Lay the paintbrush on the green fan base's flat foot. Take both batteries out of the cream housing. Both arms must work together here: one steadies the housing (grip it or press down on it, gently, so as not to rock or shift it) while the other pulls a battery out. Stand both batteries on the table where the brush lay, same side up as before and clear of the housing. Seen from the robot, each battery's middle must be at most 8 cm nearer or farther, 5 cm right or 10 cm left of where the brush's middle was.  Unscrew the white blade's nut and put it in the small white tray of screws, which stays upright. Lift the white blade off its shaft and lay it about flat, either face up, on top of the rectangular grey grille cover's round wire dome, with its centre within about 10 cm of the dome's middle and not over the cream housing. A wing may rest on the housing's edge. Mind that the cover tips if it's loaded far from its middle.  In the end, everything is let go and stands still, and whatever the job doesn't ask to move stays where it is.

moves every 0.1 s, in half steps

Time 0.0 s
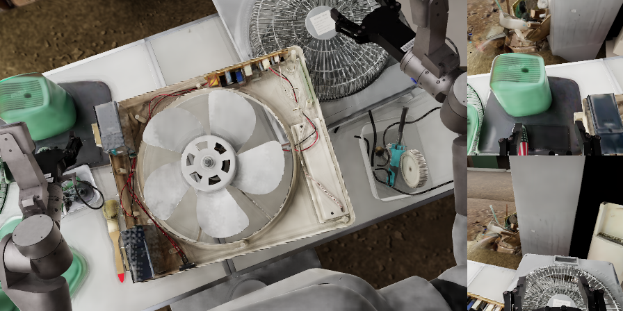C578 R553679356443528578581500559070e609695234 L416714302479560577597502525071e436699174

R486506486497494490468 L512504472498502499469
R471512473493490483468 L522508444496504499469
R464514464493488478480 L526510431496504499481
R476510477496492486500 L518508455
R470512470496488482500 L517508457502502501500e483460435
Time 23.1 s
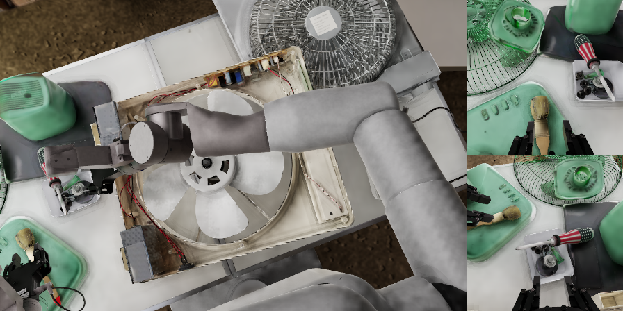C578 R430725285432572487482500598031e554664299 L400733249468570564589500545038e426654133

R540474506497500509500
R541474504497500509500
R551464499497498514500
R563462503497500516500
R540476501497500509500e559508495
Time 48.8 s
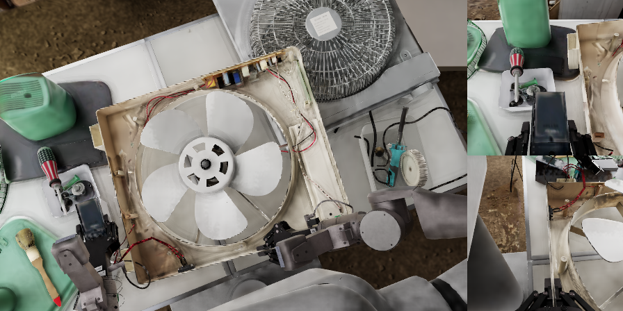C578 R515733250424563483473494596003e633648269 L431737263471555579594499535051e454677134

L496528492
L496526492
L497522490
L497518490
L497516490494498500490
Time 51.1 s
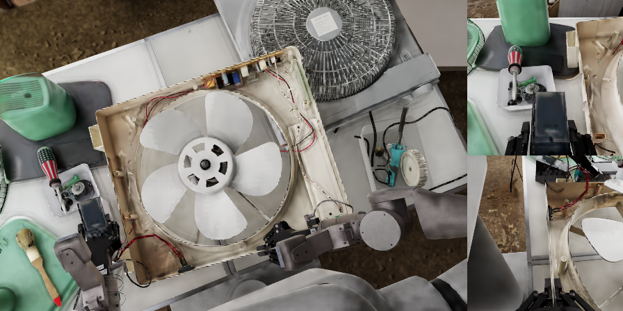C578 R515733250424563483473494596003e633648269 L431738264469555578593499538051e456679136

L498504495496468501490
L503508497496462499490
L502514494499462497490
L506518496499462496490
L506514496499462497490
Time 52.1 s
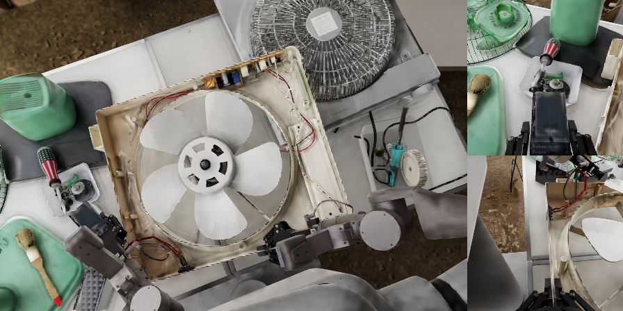C578 R515733250424563483473494596003e633648269 L430740262441556559570500571051e473689145

L504506499
L504506499
L503506499
L503506499
L503504499
L503504499
L503504499
L503504499
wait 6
R500500500500500500523 L501504498498500499514
R500500500500500500523 L501504498498500499507
R499498496500498500517 L502502501
R499498491 L499496502
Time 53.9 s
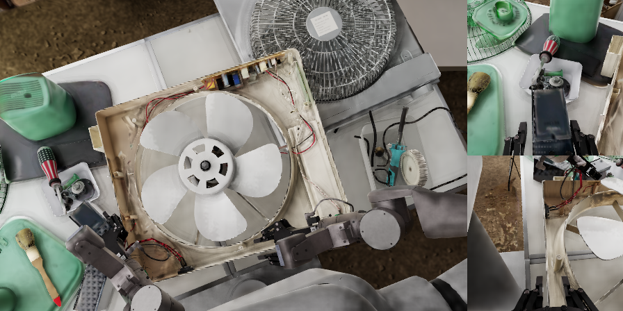C578 R515733251425564484474493596024e633647269 L430741262442557558571500571058e473689146

R498498493
R498498493
R499498496
R508466496495500515500 L503480499
R518434498491500531500 L503464497
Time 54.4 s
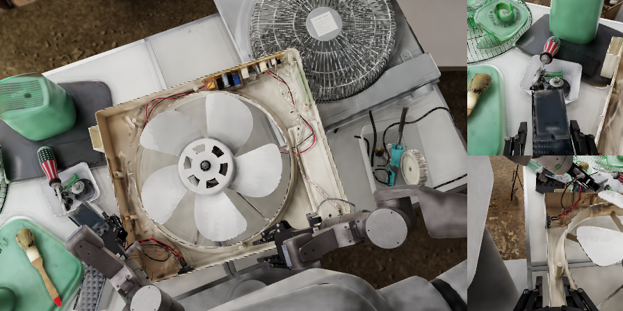C578 R515727250419555481473493596024e634644267 L430739262442557558571500571058e472688145

R533444508501502526500 L505456498
R538462513512502519500 L506456496e482496491
R532474511520502516500 L487454483508500507500e463478472
R530488511526502511500 L470450470514502514500
R521494505519502507500 L472466471509502512500
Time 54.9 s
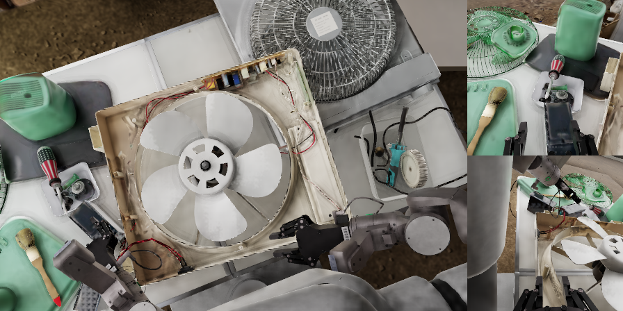C578 R521717253410543489476473593024e638633260 L427728258439550561570500571058e466682139

R523494506521502505500 L480482478507514509500
R528488510530502506500 L483486483514526509500
R534488512532504505500 L479492476508534507500
R534486512534504506500 L478498471502536505500
R532488511533502503500 L476494472499536504500
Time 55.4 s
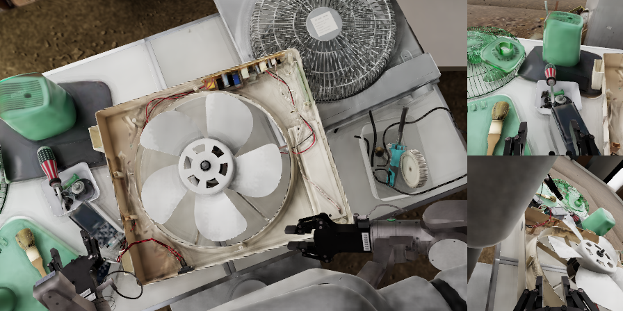C578 R528713256407537503480445581024e639627255 L423725253455543578586497551058e450665128

R531490515534502501500 L478498473493536502500
R528490518534504499500 L477494475489534500500
R525492519535504497500 L479494476487534500500
R521490520535502497500e496480499 L478494477495536502500
R517490523535500496500e497482503 L476494477502536505500
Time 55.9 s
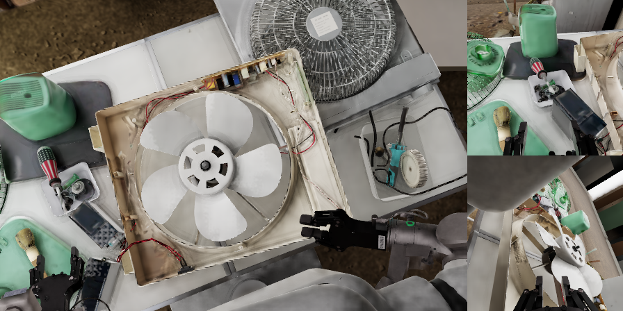C578 R534710262408534517481421558024e640622253 L418724247482547587598498521058e436645126

R513492528534498493500 L474500472504534506500e518480491
R509492535534498493500 L474500472504534506500e527502490
R500492542536498494500 L472498482503516503500
R493494549536498494500 L483498494
R486496552535496491500 Le539528492
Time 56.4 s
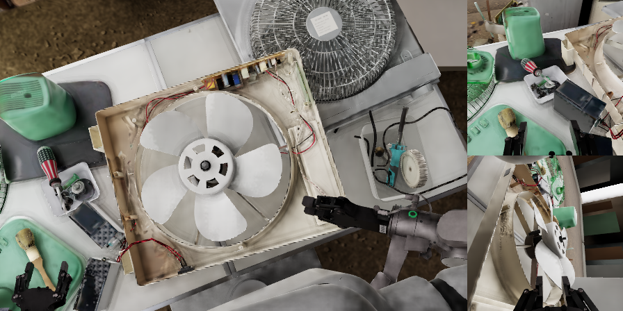C578 R535709272410534526474408529025e639621252 L415724243498545589600499503058e439643125

R483498555536494489500 Le550536490
R480496557537492496500 L494496504
R481496555537492504500 L496496505
R482498551534494506500 Le539530497
R485498541528494506500 Le554538496
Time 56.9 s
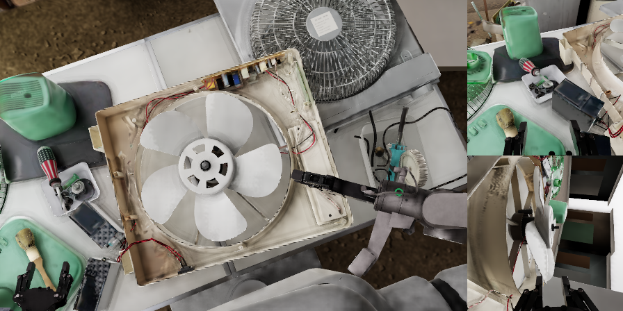C578 R530708285408526530472404498025e639628256 L415724243498545589600500502058e446648123

R487498531521494505500 L495496502
R491506526516498502500
R493510521512498502500 Le538528501
R495510515509498503500 Le544532501
R495510513508498501500
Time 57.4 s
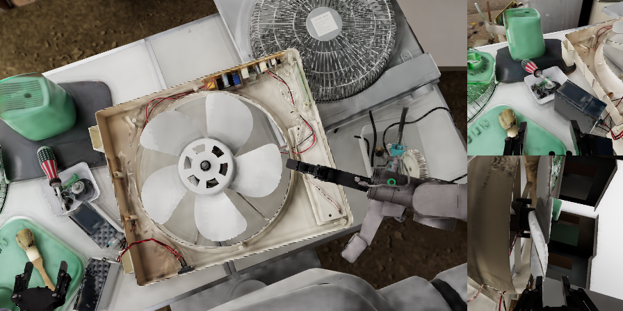C578 R528710290407520530475404485025e638634260 L414724243497544590600500503058e452653123

R494508511506498500500
R495508513508500501500 L503502499
R495508513508500501500 Le535526504
R497506508 Le537528504
L497498501
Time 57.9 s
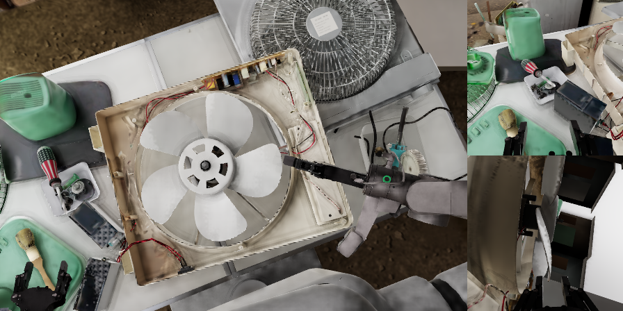C578 R527712292407518531475405481025e637637262 L414724243497544590600500503058e456656123

hold
hold
hold
hold
hold
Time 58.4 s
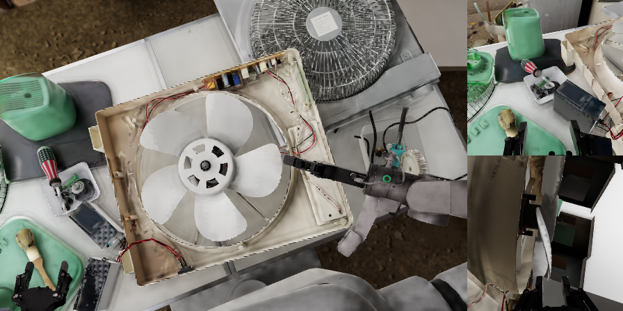C578 R527712293407518531475405480025e637637262 L415724243498544590600500503058e457656124

hold
hold
hold
hold
hold
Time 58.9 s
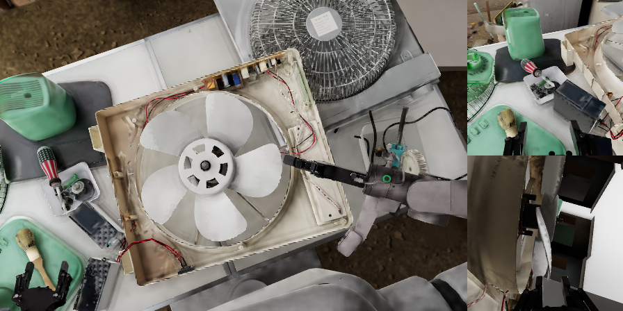C578 R527712293407518531475405480025e637637262 L415724243498545590600500503058e457656124

hold
hold
hold
hold
hold
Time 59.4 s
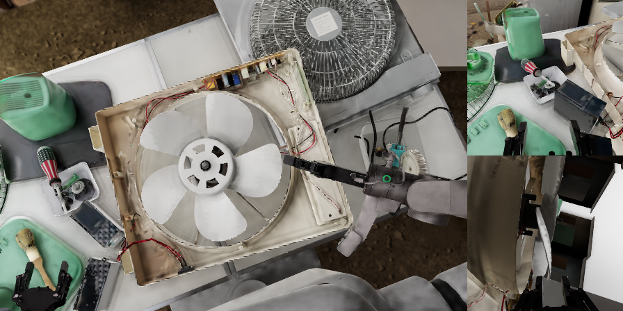C578 R527712293407518531475405480025e637637262 L415724243498545589600500503058e457656124

hold
hold
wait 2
R487500502
R476502502
R472500501
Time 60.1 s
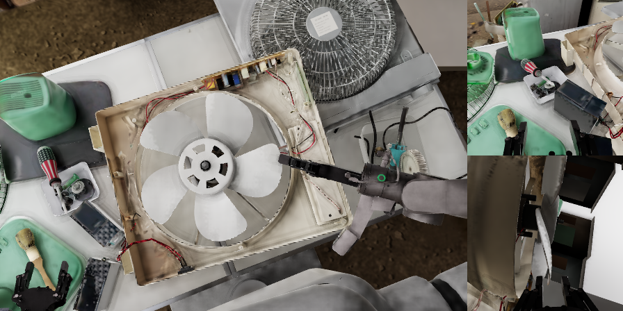C578 R524712293407518531475405480025e637639264 L415724243498545589600500503058e457656124

R483500500
R487500502
R488502504
R485502505
R485504505
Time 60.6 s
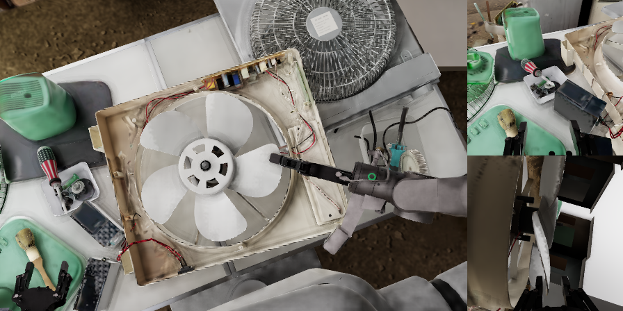C578 R520712294406518530476405480025e636641265 L415724243498545589600500503058e457656124

R485504505
R490502505
R494502504499502502475
R499502502500502500475
R501502498498500499487
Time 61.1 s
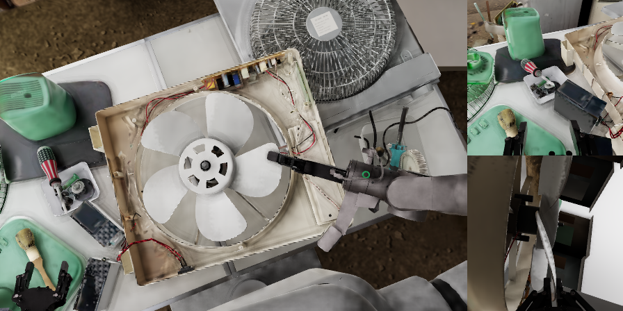C578 R518712295407517531476405480005e635643266 L415724243498545589600500503058e457656124

R501502498498500499495
R501502498498500499495
R501502498498500499495
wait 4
R499490497
R497478497
R494466498
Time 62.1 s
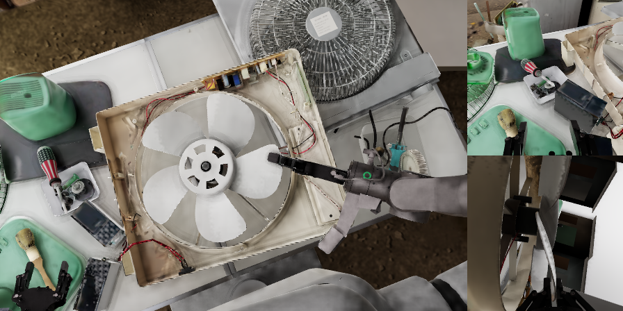C578 R519711294407519531475405481005e636641265 L415724243498545589600500503058e457656124

R492460497
R491448497
R491438497
R494456500
R497480503
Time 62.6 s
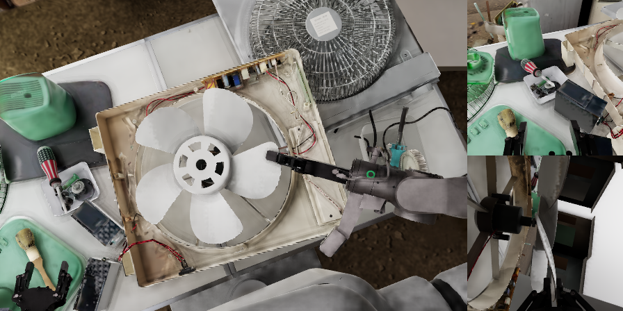C578 R517701293407518531475405481006e638635261 L415724243498545589600500503058e457656124

R499494504
R497494503
R499496502
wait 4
R529476519495506507495
R561452538491512514495
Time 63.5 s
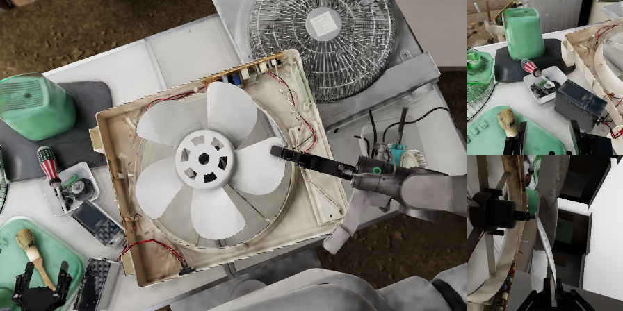C578 R521697295407515533479403484006e638633260 L415724243498545589600500503058e457656124

R570472548495512509495
R566498547497508503495
R562510545497506503495
R539506529
R539508527497504501495
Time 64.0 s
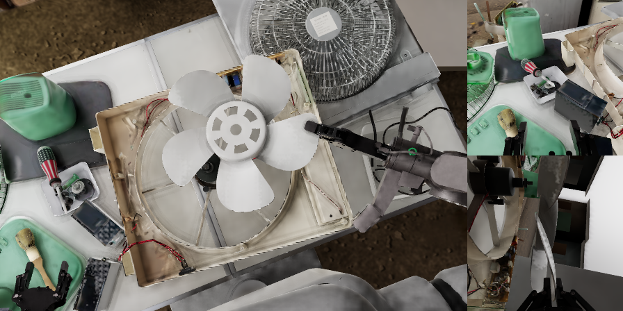C578 R534695305408511538484402489006e640627254 L415724243498545589600500503058e457656124

R551504535496504505495
R564510546497506503495
R541508529
R539506529497504501495
R551504537496504505495
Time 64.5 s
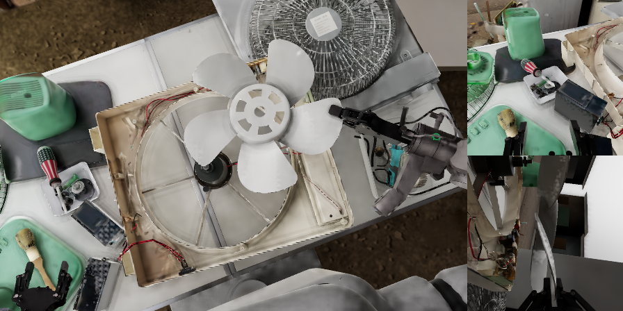C578 R546696313409508541488401492006e640626254 L415724243498545589600500503058e457656124

R562508545497506503495
R539506529
R536506530499504502495
R547504540496504505495e497504516
R559508548496506505495
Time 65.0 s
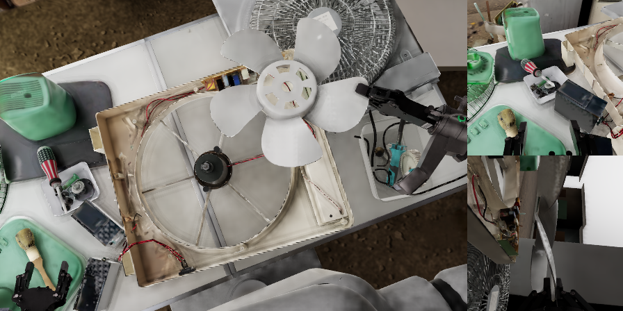C578 R559696323410505544492401494006e640627255 L415724243498545589600500503058e457656124

R538512526
R535512527496504501495
R543508541494504504495
R553508553497506503495
R532504535
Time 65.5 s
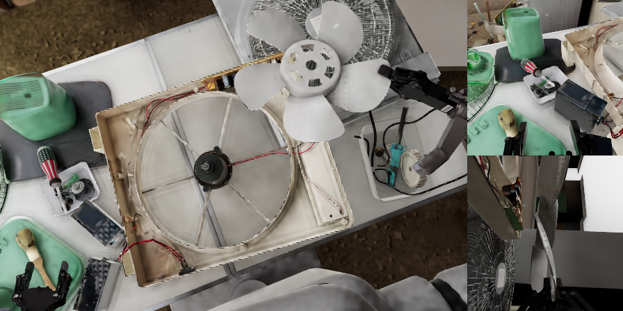C578 R569698333412504548494400498006e639631258 L415724243498545589600500503058e457656124

R529504538499502502495
R536504549496502505495
R544504562499504504495
R527502539
R524504540499504502495
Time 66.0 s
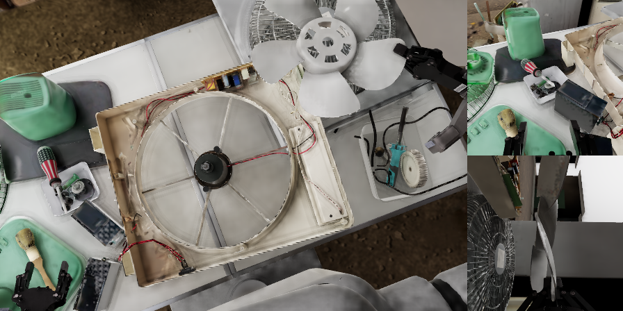C578 R577699344413502549497400500006e637636262 L415724243498545589600500503058e457656124

R529504555497504503495
R536502568497504503495
R523500542
R521508541499504502495
R528516554
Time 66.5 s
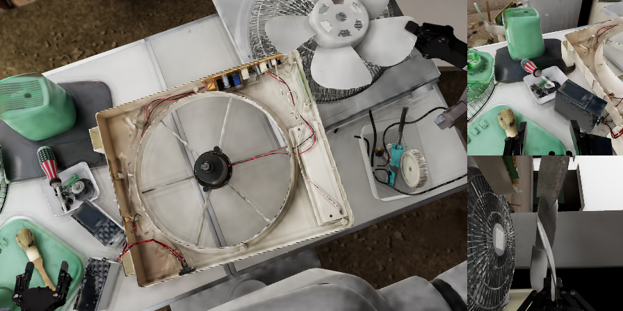C578 R584700356414501551500400502006e634643268 L415724243498545589600500503058e457656124

R530516559499504502495
R518540538
R507560515
R500554500
R503546499e485542501
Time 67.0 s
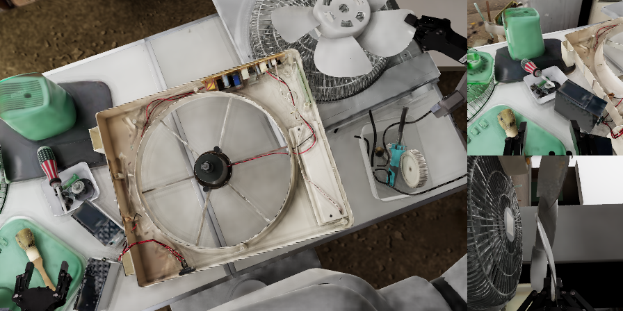C578 R587709363415500552501400502005e627655275 L415724243498545589600500503058e457656124

R503542499e484546498
R505542498
R503536497
R503528499
R501522496
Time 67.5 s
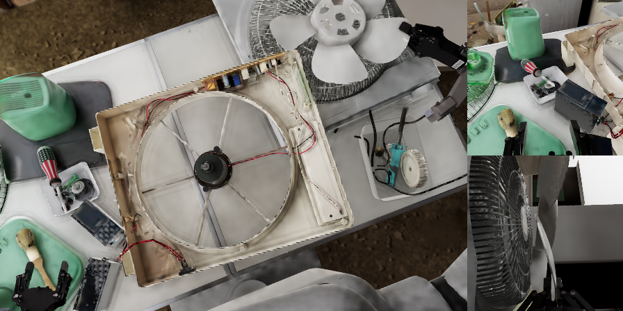C578 R587716363415500553501400502005e623663275 L415724243498545589600500503058e457656124

R503518499
R503516499
R503516499
R505518498
R505516498
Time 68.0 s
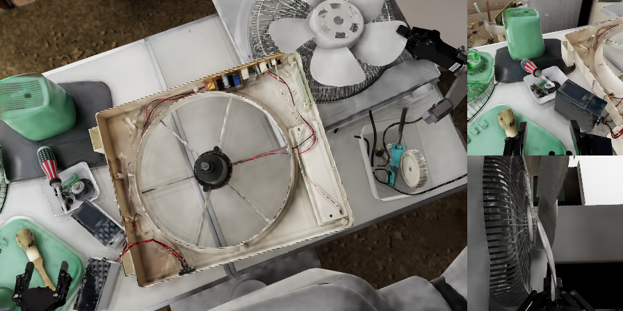C578 R587719363415501553500400502006e621668274 L415724243498545589600500503058e457656124

R504510499
R504508499
R503506499
R503506497
R503506497
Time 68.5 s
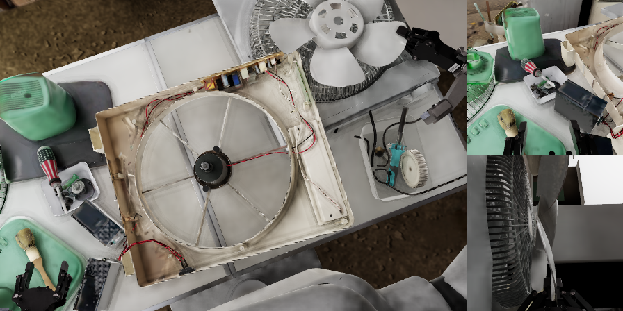C578 R587720363415500553501400502005e620671273 L415724243498545589600500503058e457656124

R503506499
R503504499
Re503494503
Re503492503
Re503492503
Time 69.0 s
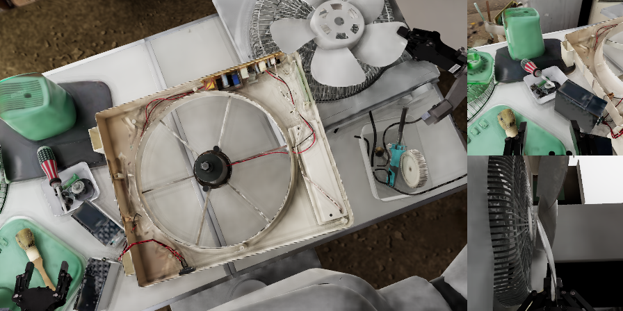C578 R587720363415501553501400502005e620672272 L415724243498545589600500503058e457656124

Re502492505
R500502500500500500522
R500502500499500502522
R500500500500500500516
hold
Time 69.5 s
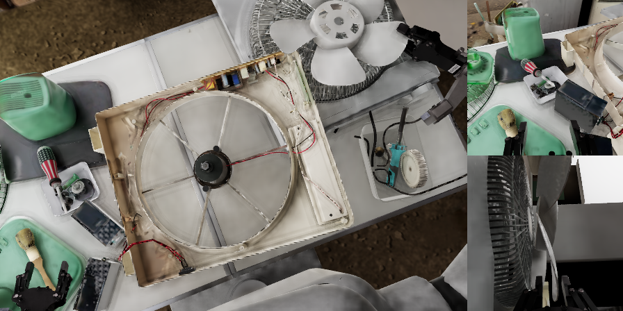C578 R587720363415500553501400503025e620672272 L415724243498545589600500503058e457656124

hold
hold
hold
R519500488498502499500
R538500477495506496500
R548500472494508494500
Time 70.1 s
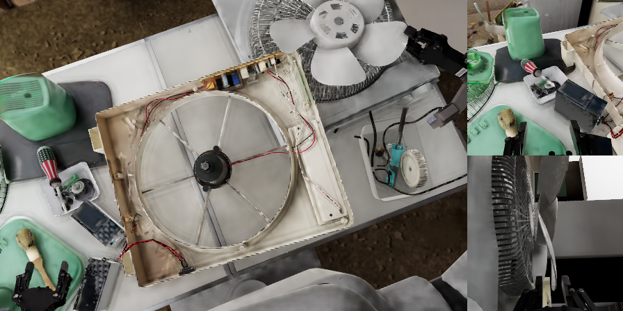C578 R592720361417503556500400504025e624669269 L415724243498545589600500503058e457656124

R542496470496506494500
R527498478498504495500
R530478476496504494500
R539454473494506494500
R529468478496504494500
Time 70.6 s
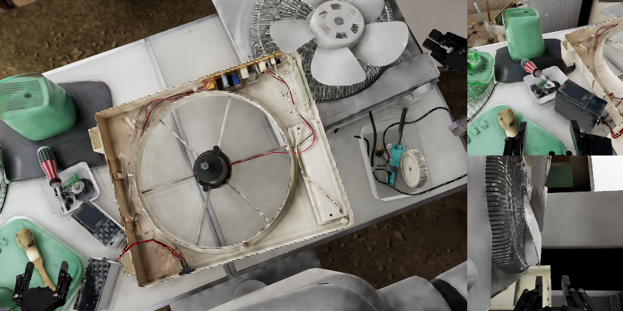C578 R601713356421508561496400507025e633657262 L415724243498545589600500503058e457656124

R505498485
R498506495
hold
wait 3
L507504515496484499500
L517508529491470497500
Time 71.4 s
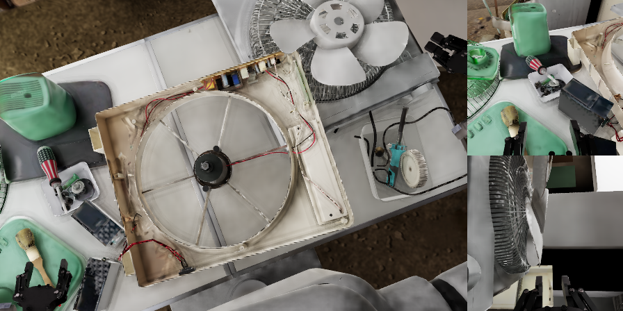C578 R601714355421509560495400508025e635655261 L414726244490548587599500512058e460658124

L533502539494466494500
L532500541496466494500
L532502543504466495500
L531500545513466498500e565552531
L532506543510464497500
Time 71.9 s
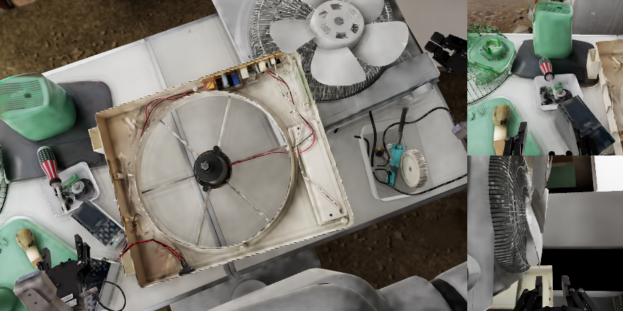C578 R601714355421509560495400508025e635655261 L420727253463548580590499543058e473669130

L534508542503462497500
L534508542498464495500
L531508538493470489500e512562551
L522502529496482492500e477546530
L520498528494488494500
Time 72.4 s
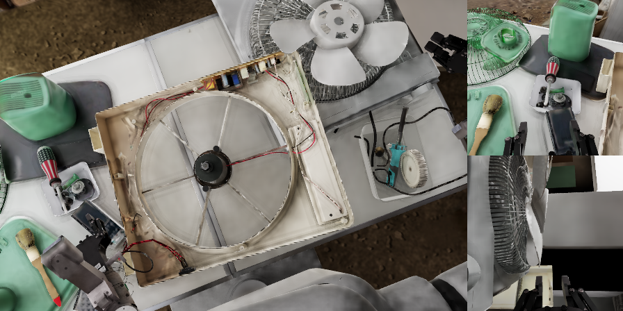C578 R601714355421509560495400508025e635655261 L426729260445553564575498566058e482682141

L516506521487486489500
L513498524491486490500e502544547
L507496517496490494500e479534531
L509498518496494494500
L511504512490490492500
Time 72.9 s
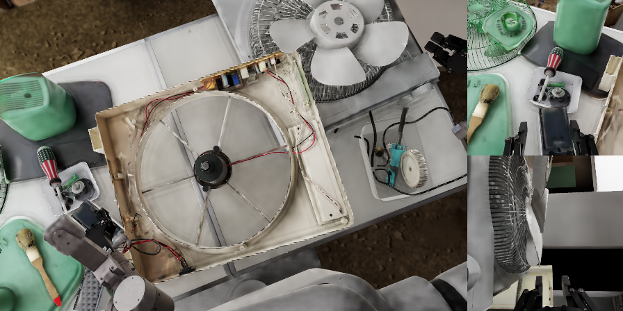C578 R601714355421509560495400508025e635655261 L428730264442563552567500574058e483690151

L512502515491488490500e505534551
L511500517491488490500e495534551
L504496514495496496500
L503498510
hold
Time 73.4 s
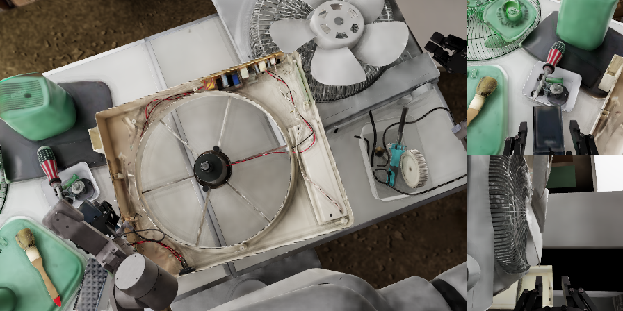C578 R601714355421509560495400508025e635655261 L429730266443569545562500578058e484695159

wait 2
L497518503
L492530506
L490528503e458512498
L493522502e450512497
L494518504
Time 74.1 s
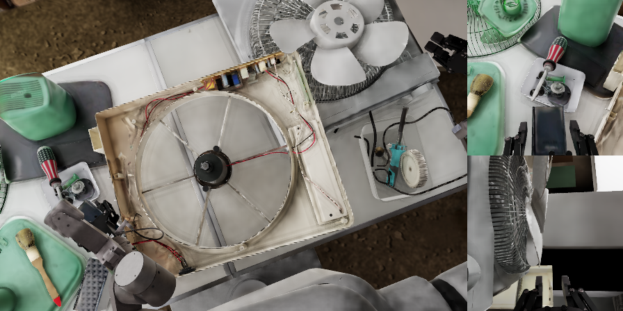C578 R601714355421509560495400508025e635655261 L428736267443569545562500578058e478697159

L497518503499500502500
L497516503e466508501
L497514501e460508499
L497512501
L502514501
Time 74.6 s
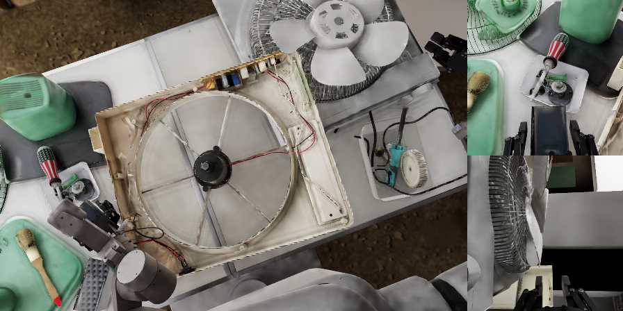C578 R601714355421509560495400508025e635655261 L427740267443569545562500579058e472698159

L502510501
L500504500500500500460e484502498
L500500500500500500460e484502498
L501500503500500500460
L501500503500500500460
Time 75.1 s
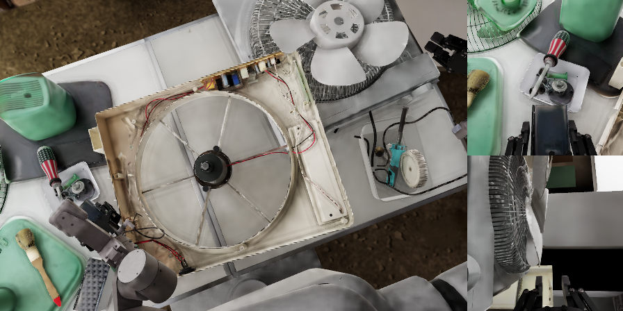C578 R601714355421509560495400508025e635655261 L427741267443569544562501579051e471698159

L501500503502500501460
hold
hold
hold
hold
L494500492500486500490
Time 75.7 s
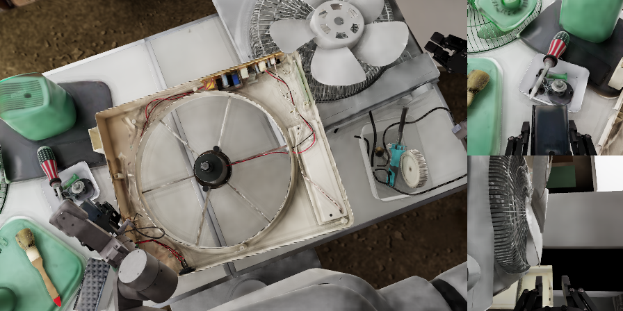C578 R601714355421509560495400508025e635655261 L427741267442568544560500580051e471698159

L489498483500474500490
L492498487498478499490
L491498488500480500490
L488498487500474500490
L489498488500476500490
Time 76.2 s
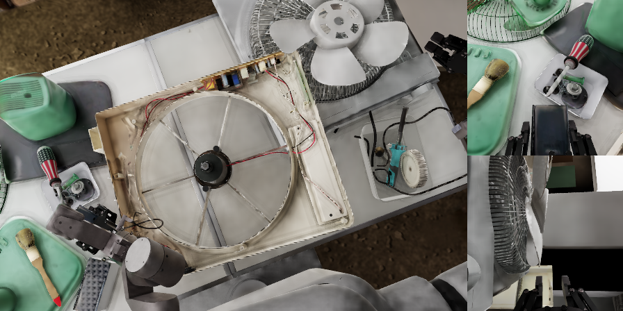C578 R601714355421509560495400508025e635655261 L425741264434569531543500590051e479700166

L491500488500474500490
L489502483500470500490e518508538
L491502488500476500490e510508531
L496500494498490499490
hold
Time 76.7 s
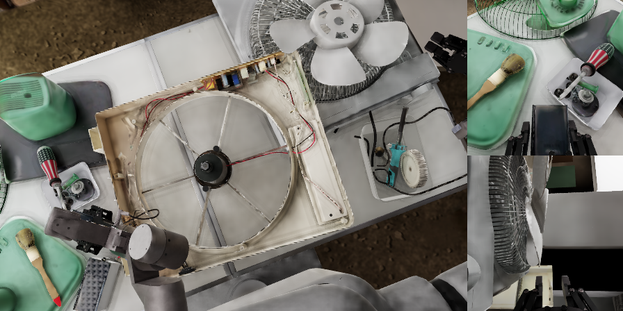C578 R601714355421509560495400508025e635655261 L424741262430568520528500596051e482701172

hold
hold
hold
hold
hold
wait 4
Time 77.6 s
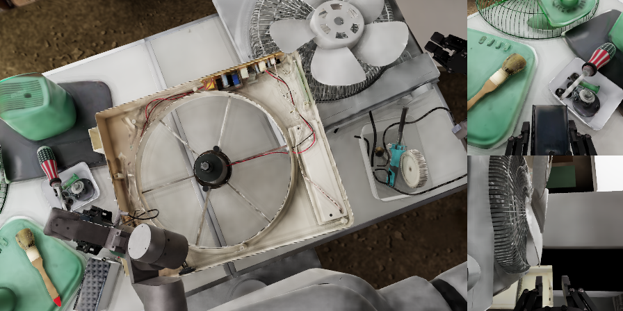C578 R601714355421509560495400508025e635655261 L424741262430569520527500596051e483701172

L500500500499500502514
L500500500500500500508
L501500503500500500505
L501500503
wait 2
L502480501
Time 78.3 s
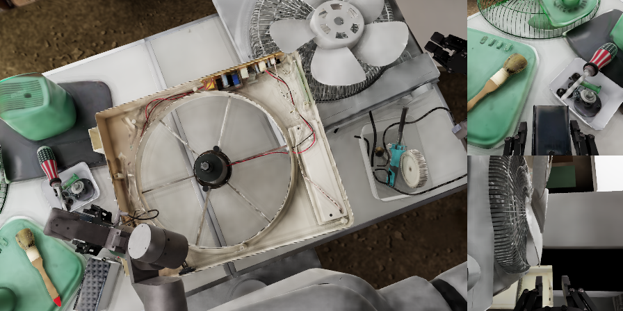C578 R601714355421509560495400508025e635655261 L424740261430569519527501596058e482701171

L504460501
L501450490502512501500
L500452481502524501500
L495466473503530503500
L490476473504532506500
